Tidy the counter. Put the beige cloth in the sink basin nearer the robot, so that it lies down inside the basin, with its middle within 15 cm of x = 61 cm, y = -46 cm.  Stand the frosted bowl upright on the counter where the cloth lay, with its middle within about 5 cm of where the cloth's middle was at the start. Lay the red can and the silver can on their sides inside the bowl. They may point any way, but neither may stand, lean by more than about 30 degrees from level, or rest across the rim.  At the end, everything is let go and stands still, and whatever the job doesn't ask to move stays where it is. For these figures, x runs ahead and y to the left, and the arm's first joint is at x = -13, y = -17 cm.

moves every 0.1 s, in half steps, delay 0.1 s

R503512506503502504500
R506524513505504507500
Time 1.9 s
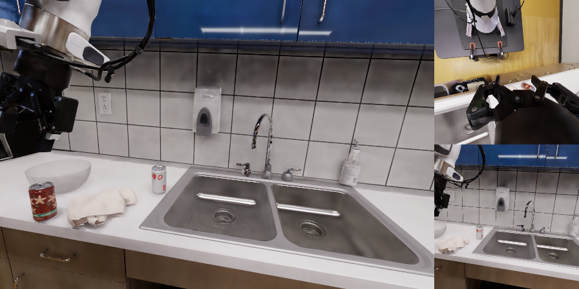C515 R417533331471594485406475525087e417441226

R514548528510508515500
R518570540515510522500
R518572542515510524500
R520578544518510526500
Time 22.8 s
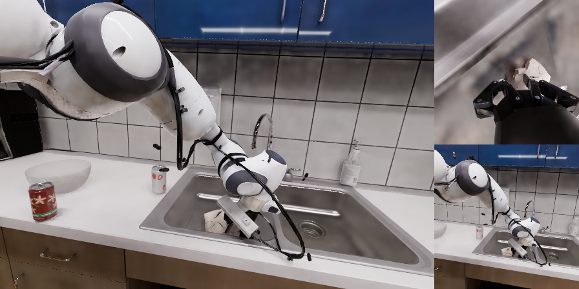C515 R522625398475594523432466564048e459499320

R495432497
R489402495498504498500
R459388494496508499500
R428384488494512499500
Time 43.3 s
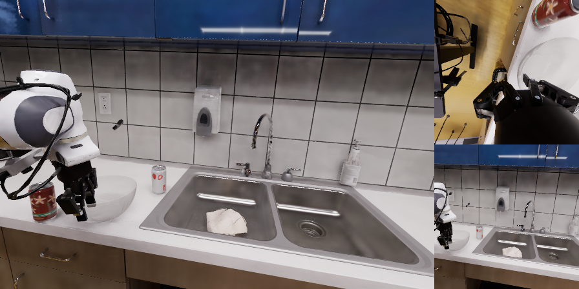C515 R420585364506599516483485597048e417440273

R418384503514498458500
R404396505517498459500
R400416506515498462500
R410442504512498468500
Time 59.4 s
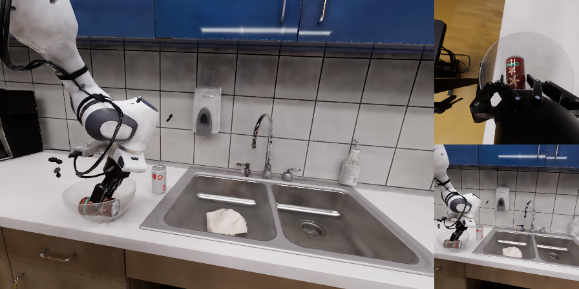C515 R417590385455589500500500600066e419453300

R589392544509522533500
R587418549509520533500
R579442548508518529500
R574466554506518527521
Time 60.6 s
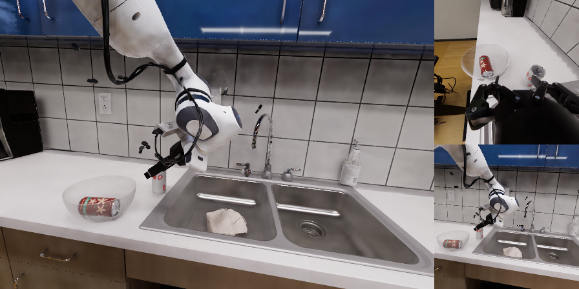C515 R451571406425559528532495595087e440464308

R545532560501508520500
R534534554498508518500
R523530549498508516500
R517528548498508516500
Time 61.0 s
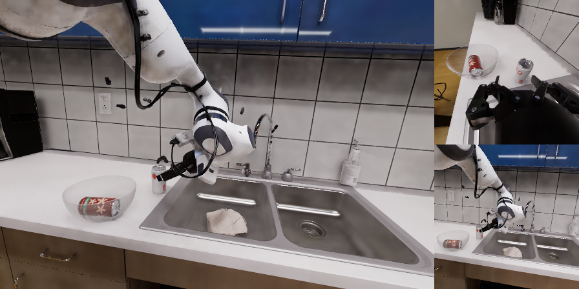C515 R457576414421550535537495593087e448475314

R516526542496508515500
R515524536494508513500
R512520529494506513500
R509516525493506511500
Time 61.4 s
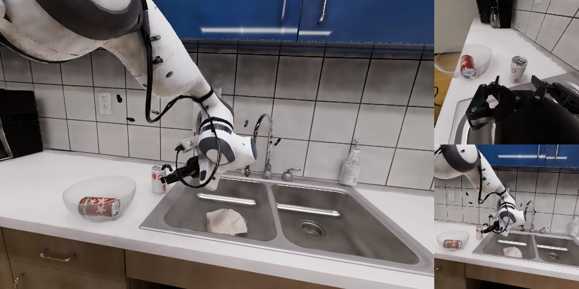C515 R459580419419545538540495591087e451481317

R505514522493506511500
R503516520493506511500
R503516520493506511500
R502512516493504509500
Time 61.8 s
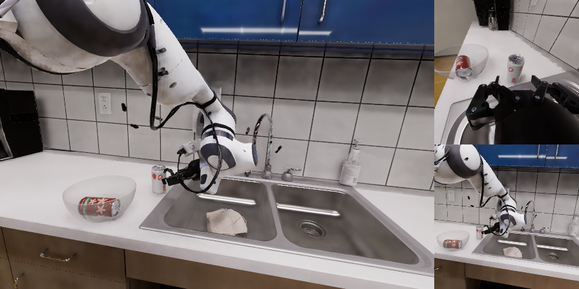C515 R459582422419542540542496590087e453485318

R504508512493504507500
R503504508493502505500
R503500506493502505500
R503500504491502505500
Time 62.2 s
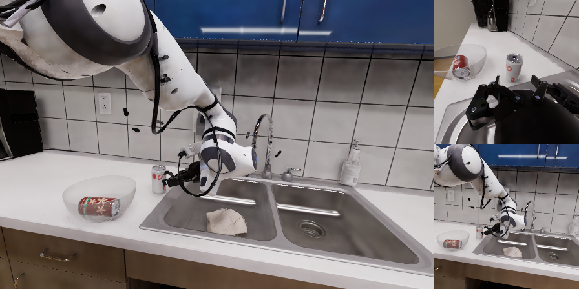C515 R460583423418541541543496590087e453487318

R503500504491502505500
R502502502492502503500
R502504500
R500504498
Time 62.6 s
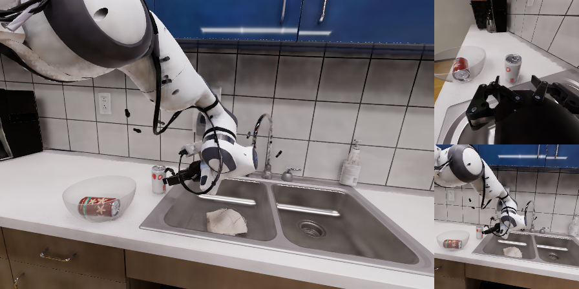C515 R460583424418540541544499590087e454488318

R500504498
R499502496
R499502496
R499502496
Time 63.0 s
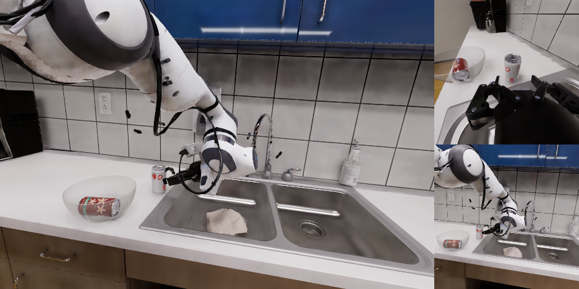C515 R460583424418540541545500589087e454488318

R499500496
hold
hold
hold
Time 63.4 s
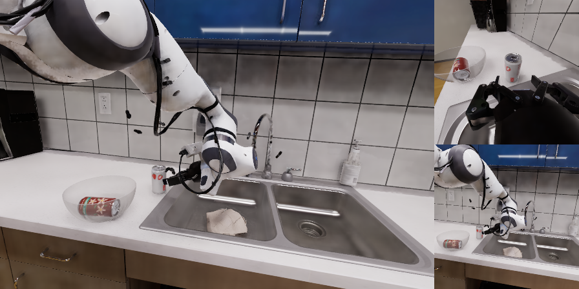C515 R460583423418541540544500590087e454488318

hold
R492502503
R487504506
R470512514
R457522522
R444532530
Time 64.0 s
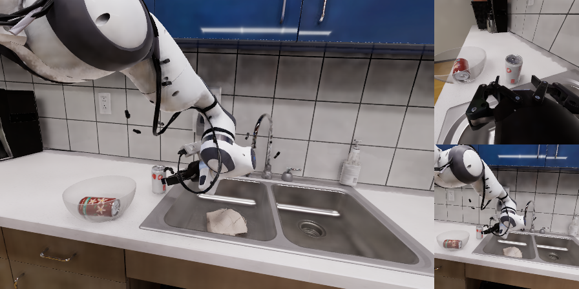C515 R457583424417540539543500590087e454488319

R434544537
R438546537
R444542536499506496500
R464532531500506498500
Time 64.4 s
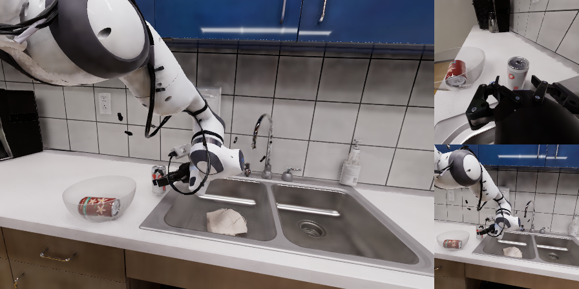C515 R448587427416540537541501591087e451490321

R481522527502508498500
R495514523502510498460
R503510520502510498460
R502510518502508498460
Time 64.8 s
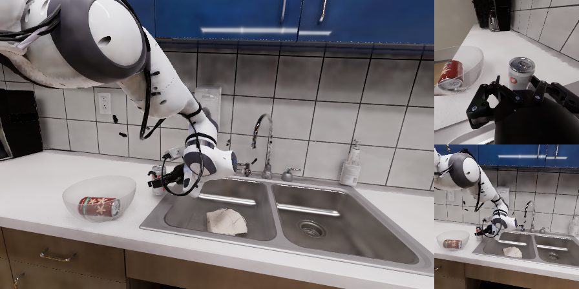C515 R444589429416540537541501591079e450491322

R502510518502508498460
R502510516502508498460
R502510516502508498460
R502510514502506498460
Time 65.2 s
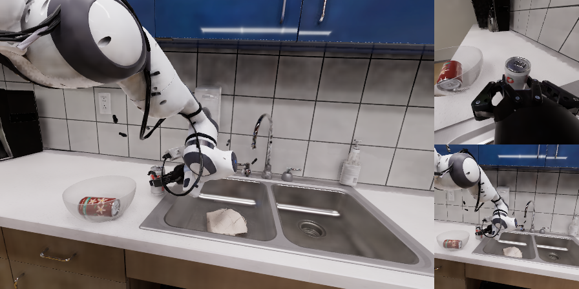C515 R444589429417540538542501591058e450491322

R499510508500504498460
R501510504
R500510500
R502510498
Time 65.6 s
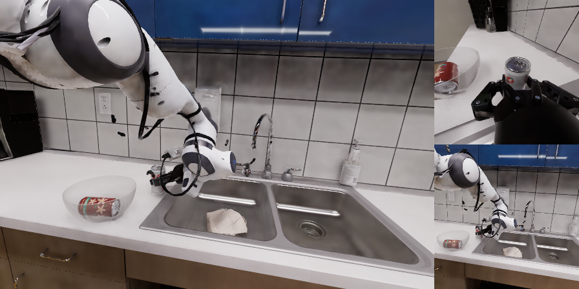C515 R444589431417540540544501590058e449491322

R502510498
R502502498
R501494496
R501470496497500494490
R501446496497500490490
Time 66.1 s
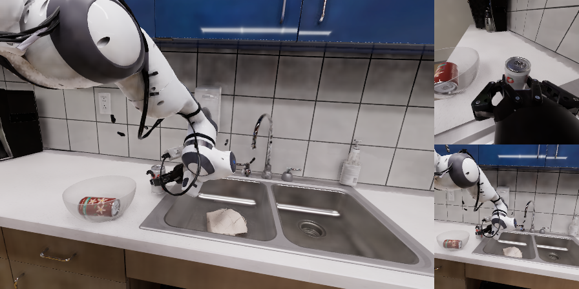C515 R444589431418540540544501590058e449491322

R501420496494500487490
R499394490492498483490
R496394482490498485490
R495404476490498485490
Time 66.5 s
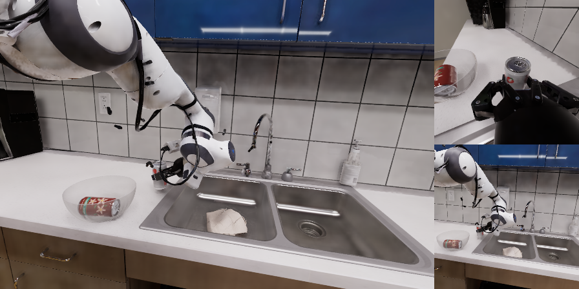C515 R445584434421546540545499589058e446487322

R492432473493498491490
R492456471493496495490
R492472471496496499490
R494478473
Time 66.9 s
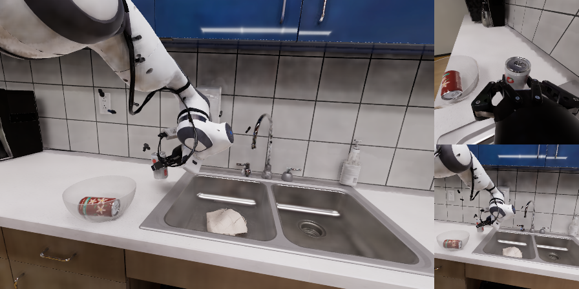C515 R445576434423551540545499589058e443480320

R497478476
R497474478
R496472482
R496474486
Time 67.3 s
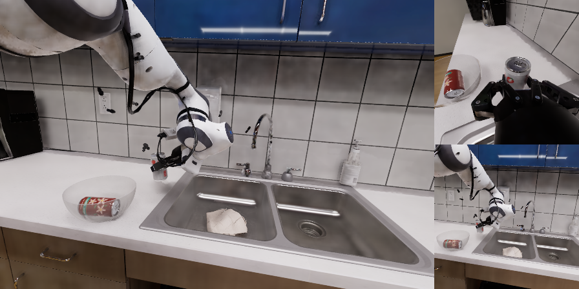C515 R445576432424552538545499590058e443479319

R497482490
R497492494
R497500496
R498504500
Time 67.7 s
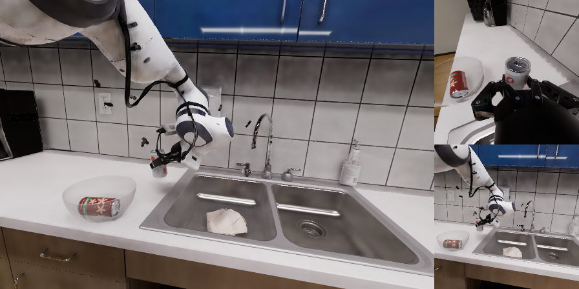C515 R445573431424552538544499590058e442476317

hold
hold
R501502504
R501502504
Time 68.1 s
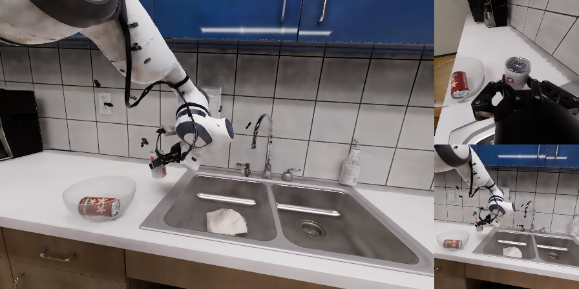C515 R444573430423552538544500590058e443476317

R501504506
R501504506
R503504506
R503504506
R503502506
R503502504
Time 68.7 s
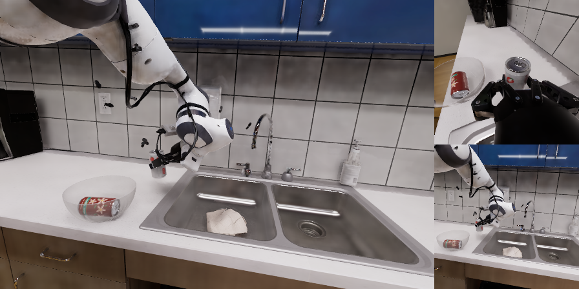C515 R444573431423551538544500590058e443477317

hold
hold
hold
hold
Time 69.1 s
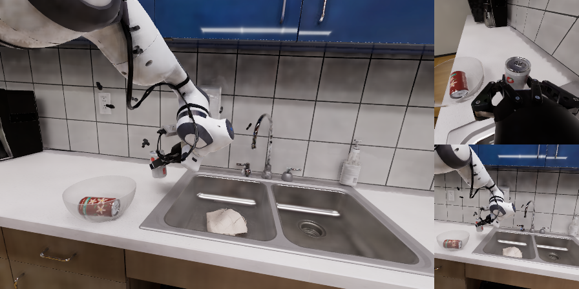C515 R445573431423551538544500590058e443477318

hold
R497496496497500494490
R495492495497498490490
R490484487495494476490
R484474484491492465490
R479464477489492453490
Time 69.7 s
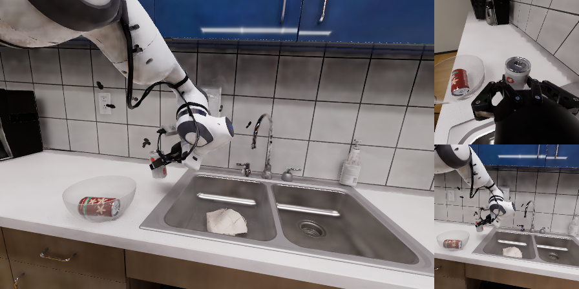C515 R445573430424555534541499591058e442476318

R472456472488492445490
R466456458490492441490
R464458446490492441490
R461464437490492443490
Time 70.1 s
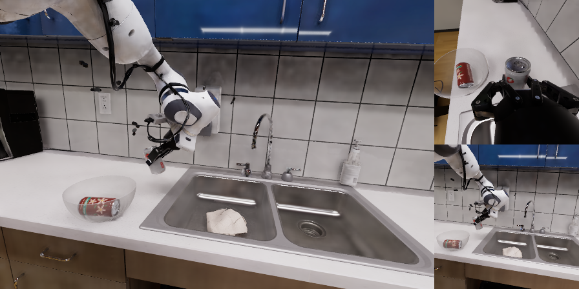C515 R441569428438574525532495595058e433469315

R460470429492492443490
R457476421492492445490
R454480415492490445490
R447486408494490444490
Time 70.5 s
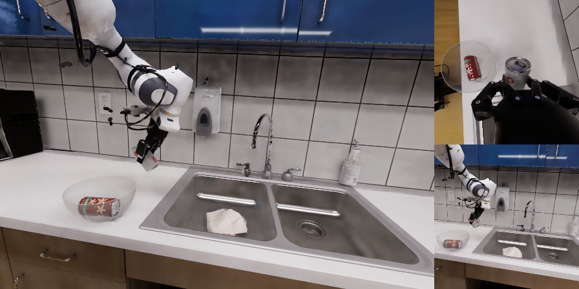C515 R435566421460590516523494597058e422459308

R445492407495490446490
R439502406497488448490
R437510406497488450490
R454508428501492464490
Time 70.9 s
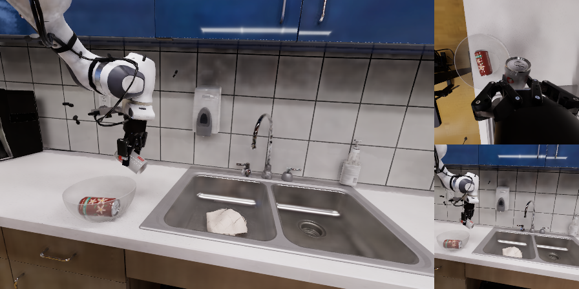C515 R427567410486599507515495599058e414452300

R457520435501490464490
R460532441501490462490
R472526455502492469490
R465542466502490467490
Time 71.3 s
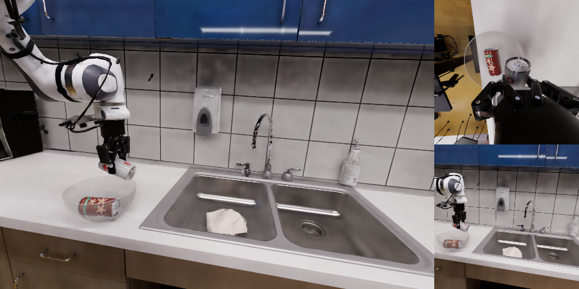C515 R421571401507600502509497600058e408450295

R471550480502488467490
R480548489502488469490
R484554500502488473490
R489550508503490477490
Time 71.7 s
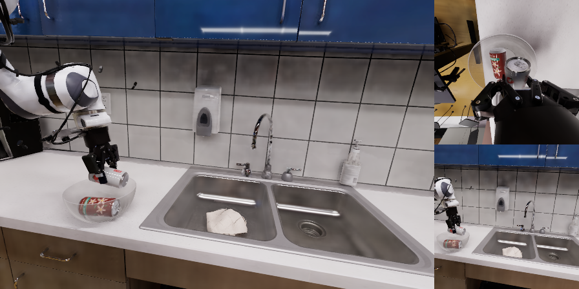C515 R417578397523597499504500600058e403451296

R494544513503490479490
R496536517504492483490
R495528521506492485490
R493520521507492489490
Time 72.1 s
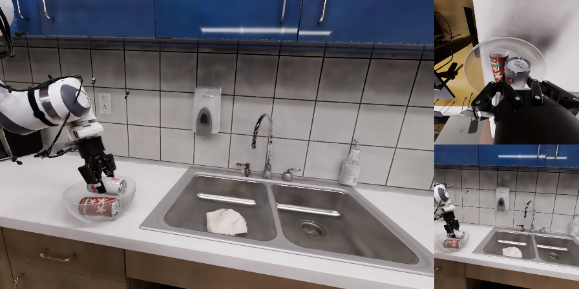C515 R417585396533594498501502600058e398455300

R493516519507492489490
R492514517505492491490
R494514517505494491490
R494516515505494491490
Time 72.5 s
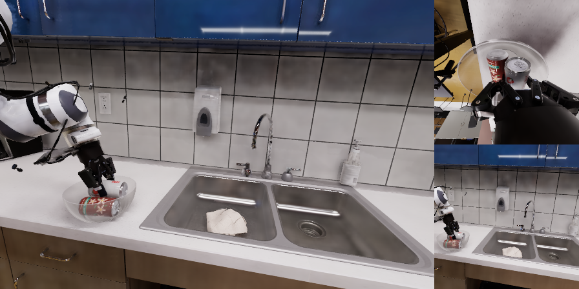C515 R417588397538593499499502600058e396457302

R493514511503494494514
R493512507503494495509
R493508505504496497509
R494508501
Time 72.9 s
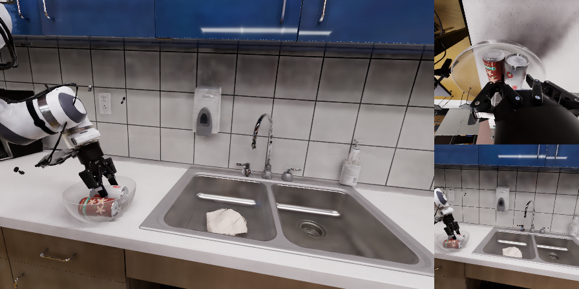C515 R417589398540592499498501600065e394459303

R494506501
R492504503
R492504503
R494504501
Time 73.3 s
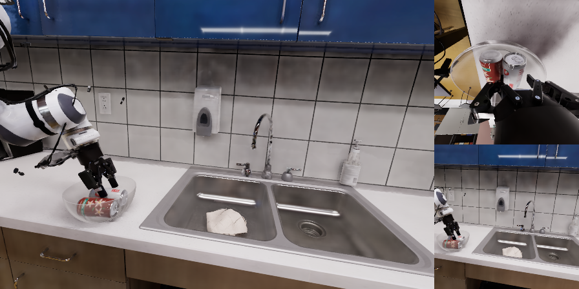C515 R417589399541591500498501600067e393459303

R498504498
R501502496
hold
hold
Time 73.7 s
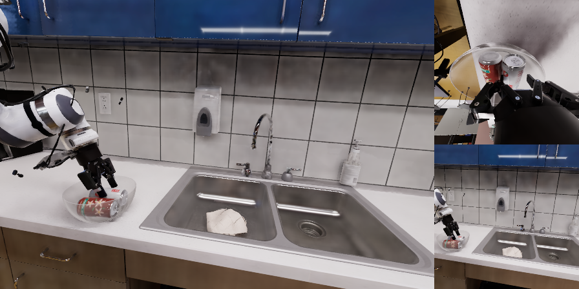C515 R416589399541591501497500600067e393459303

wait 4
R497488496
R497476496
R495442497
R492410497
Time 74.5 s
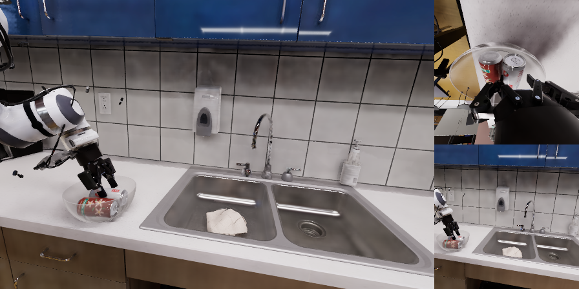C515 R416589399541591502496499600067e393458302

R487376494498500500520
R483352490496502501520
R478350489496502501517
R476354489496500501508
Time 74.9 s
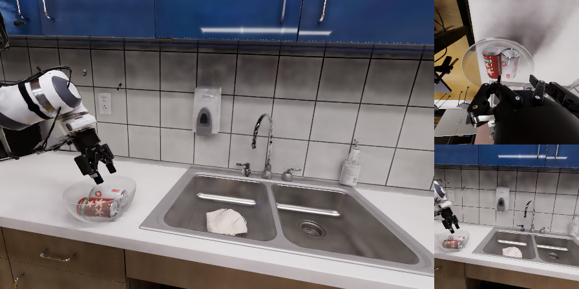C515 R415575400541591503496498600083e396453296

R483386490
R487414492494500499500
R493448493494500497500
R497470496494500497500
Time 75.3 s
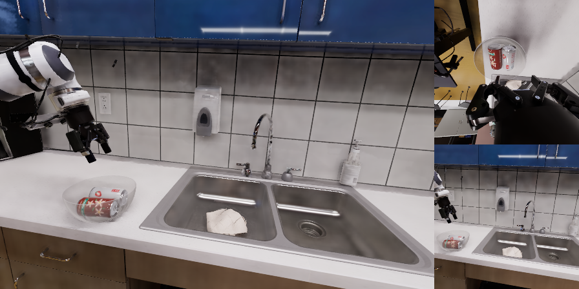C515 R412560399539592504497497600087e401448289

R500482498494498497500
R500484498494498497500
R500484498494498497500
R500484498494498497500
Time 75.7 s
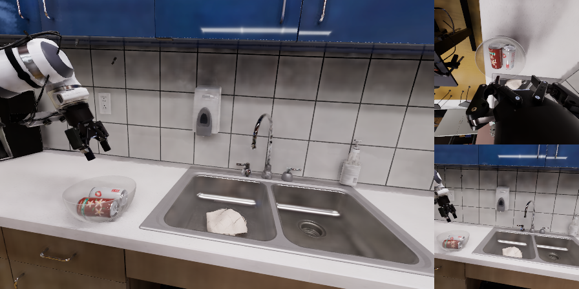C515 R412559399540592504497497600087e401447289

R500486500494498497500
R500490502
R500494502
hold
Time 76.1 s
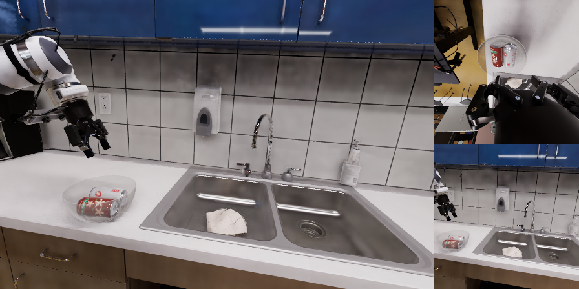C515 R412556398541591502497500600087e401447289

R500504502
R500506502
R498506502
R498506502
